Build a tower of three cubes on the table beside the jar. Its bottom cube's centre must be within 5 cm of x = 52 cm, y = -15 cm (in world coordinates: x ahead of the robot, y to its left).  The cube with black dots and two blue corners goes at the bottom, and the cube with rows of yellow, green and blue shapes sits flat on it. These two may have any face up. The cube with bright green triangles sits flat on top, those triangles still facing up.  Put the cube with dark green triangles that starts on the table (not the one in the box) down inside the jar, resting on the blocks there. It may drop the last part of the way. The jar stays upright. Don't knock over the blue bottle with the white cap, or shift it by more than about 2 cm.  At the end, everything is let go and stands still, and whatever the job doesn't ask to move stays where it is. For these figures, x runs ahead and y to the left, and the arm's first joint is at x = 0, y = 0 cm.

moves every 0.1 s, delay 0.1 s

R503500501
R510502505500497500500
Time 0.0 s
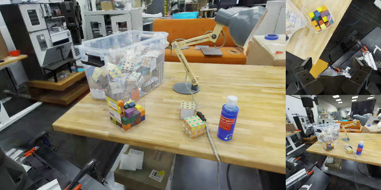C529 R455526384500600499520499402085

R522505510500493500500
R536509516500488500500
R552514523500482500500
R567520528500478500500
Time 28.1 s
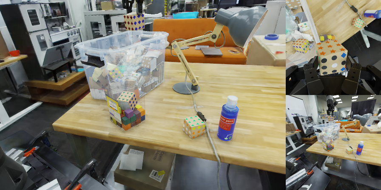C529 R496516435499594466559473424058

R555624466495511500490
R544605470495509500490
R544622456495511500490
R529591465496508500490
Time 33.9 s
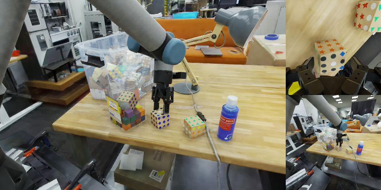C529 R515602396488588455538462416077

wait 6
R500492504
R501484508
R503472513
R504463517
R504450516501500501500
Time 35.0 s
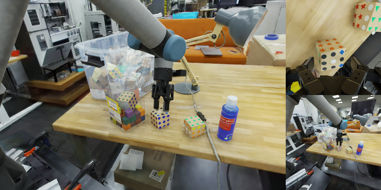C529 R516597398488588455538462416077

R503439513
R501426508502499503500
R500417505502499503500
R500411503502499504500
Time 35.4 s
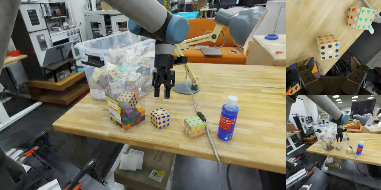C529 R517585401487589455538463415077

R499430502502499503500
R499428501502499503500
R495427504502499503500
R491420508502499504500
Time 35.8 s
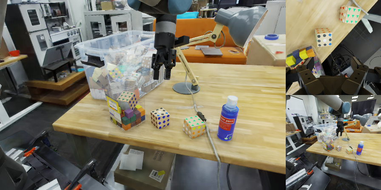C529 R516564402485589457540465415077

R480420518503499504500
R471421528503499505500
R460428538503499505500
R466447532502499504500
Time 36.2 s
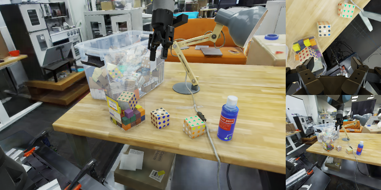C529 R512545406482589458542469415077

R461453537502499503500
R457455540502499503500
R451453546502499503500
R446451550502499504500
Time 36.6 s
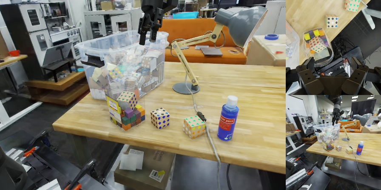C529 R504535414481589460544471415077

R444449553502499504500
R456462541502499503500
R456463541502499504500
R455462542502499504500
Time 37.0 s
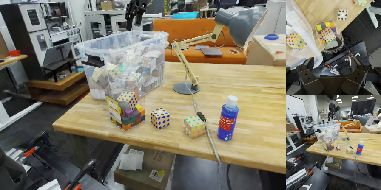C529 R490522428479590461545474415077

R456463542501499504500
R458464541501500503500
R469474530
R479484520
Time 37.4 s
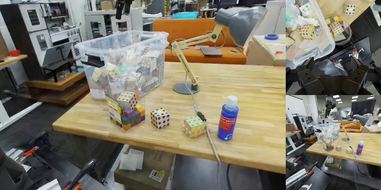C529 R482514436477590462546476415077

R488492512
R494498506
R497500504
R499502502
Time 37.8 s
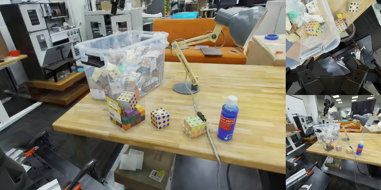C529 R478511440476590463546477414077

R500502501
hold
hold
hold
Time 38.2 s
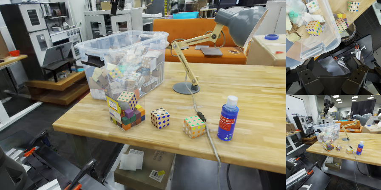C529 R478511440476590463546477414077

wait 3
R500508503
R500530510
R498562519
R493597526
R486626528
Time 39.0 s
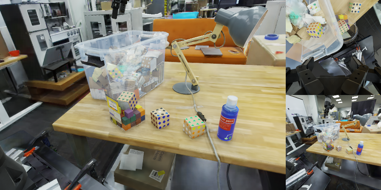C529 R478517442476590463546477414077

R486606521
R479615516
R474615510
R471612505
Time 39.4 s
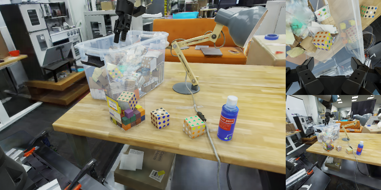C529 R474548449476590463546477414077

R473594501
R479566499
R486540498
R492522498
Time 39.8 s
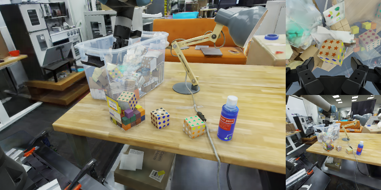C529 R469567449476590463546477414077

R495511499
R497505499
hold
R500498500
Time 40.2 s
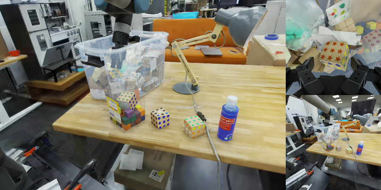C529 R467572449476590463546477414077

R501497500
R502496501
R502496501
R502497501
R502497501
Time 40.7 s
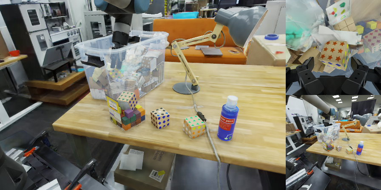C529 R467572449476589462546477414077

hold
hold
hold
hold
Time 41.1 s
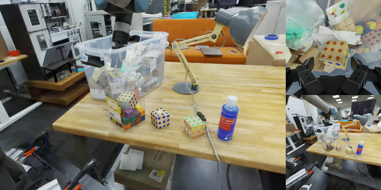C529 R468571449476590463546477414077

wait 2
R499502499
R499503499
R499504498
R498504498
R498504497
R498504497
R498504497
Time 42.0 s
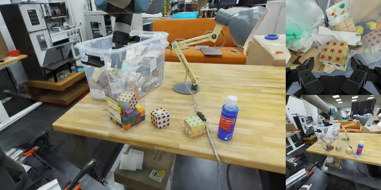C529 R467572449476590463546477414077

R498504497
R498504497
R498503497
R498503497
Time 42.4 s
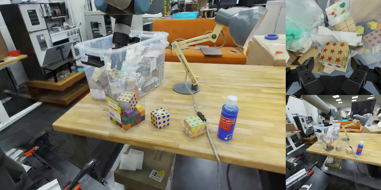C529 R467573448476589462546477414077

R498503497
R498502498
R498502498
R498502498
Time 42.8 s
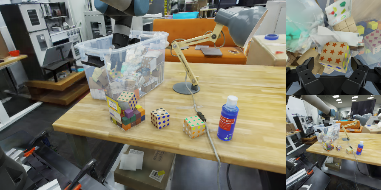C529 R467574448476589462546477414077

R498502498
R498502498
R498502497
R498502497
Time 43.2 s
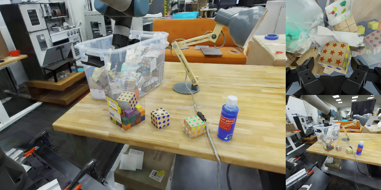C529 R467575448476589462546477414077

R498502497
R498502498
R500500500
hold
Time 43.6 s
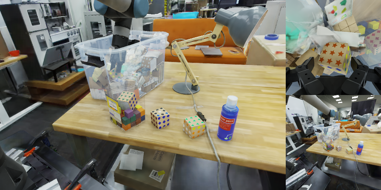C529 R466575447476589462546477414077

hold
hold
R500500500500500500460
R500500500500500500460
R500500500500500500460
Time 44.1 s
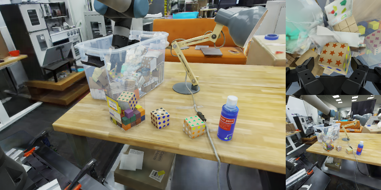C529 R467575447476589462546477414077

hold
R500500500500500500460
R500500500500500500460
R500500500500500500460
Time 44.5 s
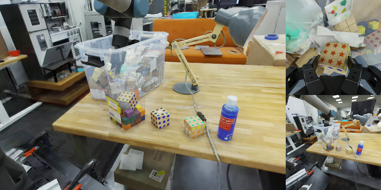C529 R467575447476589463546477414061

R500500500500500500460
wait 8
R501496501
R501492503
R502487504
R503484506
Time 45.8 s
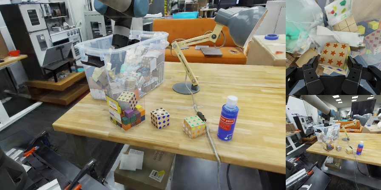C529 R467574448476589462546477415061

R505476509
R507469511
R507460513501502500490
R507454513501503500490
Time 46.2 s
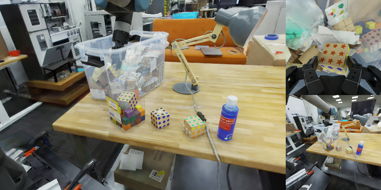C529 R468569449476589463546477414061

R504441510504510501490
R502429507507516502490
R502419503510522503490
R503413499511526503490
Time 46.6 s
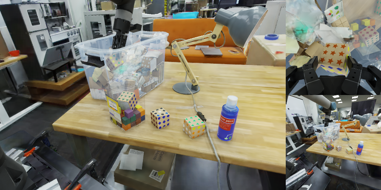C529 R470554452472590468539480410061

R509413490512529503490
R515416482513530503490
R524423469513530503490
R531429459513530503490
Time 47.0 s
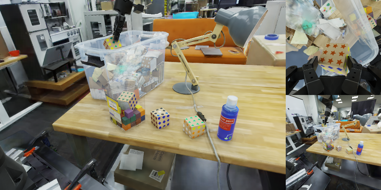C529 R472537450465592483519489403061

R537436450513530503490
R541441444513530503490
R532457455510523502490
R529463459509521502490
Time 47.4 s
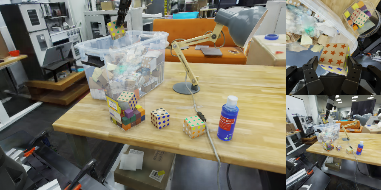C529 R480521439461592502495500400061

R526468462508518502490
R519477472506514502490
R512484480504509501490
R506491489502505501490
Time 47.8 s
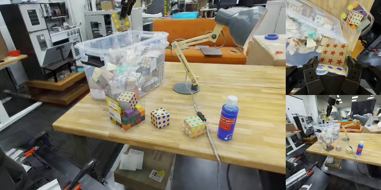C529 R488512430461591515478507403061

R502495494
R499498497
R499499498
hold
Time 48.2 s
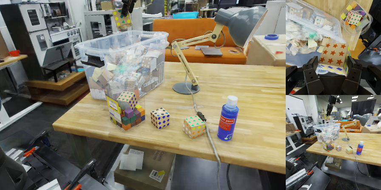C529 R488511428461591517477508403061

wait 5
R501502501500501500490
R506508501501503500490
R514517501502506500490
R524528500503510500490
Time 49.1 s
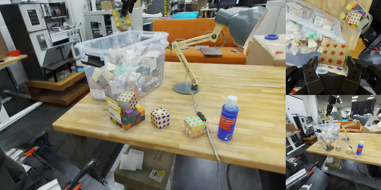C529 R488512428461590517475508403061

R534540499504514500490
R543552497504517500490
R550563494505521500490
R555573489506524500490
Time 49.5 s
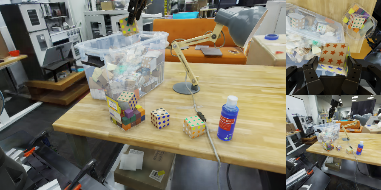C529 R497522427464590525464511408061

R557580484507526500490
R556585478508528500490
R554588472509530500490
R549588466510531501490
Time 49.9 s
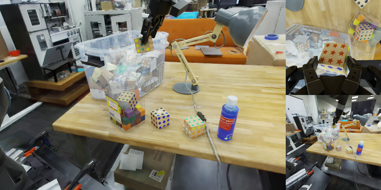C529 R510541423471588538444517419061

R543587461511532501490
R535584458511532501490
R527579455511532501490
R518573454511531501490
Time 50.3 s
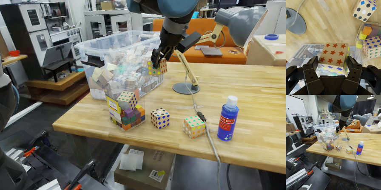C529 R520561414483584552425523438061

R510566454512530502490
R503559455512528502490
R497550457511526501490
R492542461511524501490
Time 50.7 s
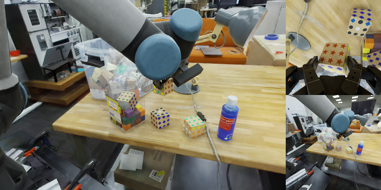C529 R522577403496578562412527461061

R489534465510521501490
R487527470509518501490
R487521475507515501490
R488516481506512501490
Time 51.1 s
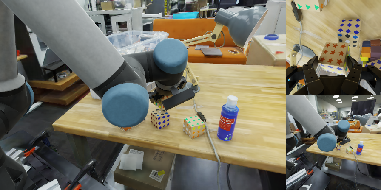C529 R520584395506573568407529477061

R491511486504509500490
R494507491503506500490
R497505495502504500490
R499503497
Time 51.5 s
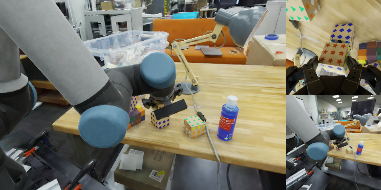C529 R517586391512571570405529487061

R500502499
hold
hold
hold
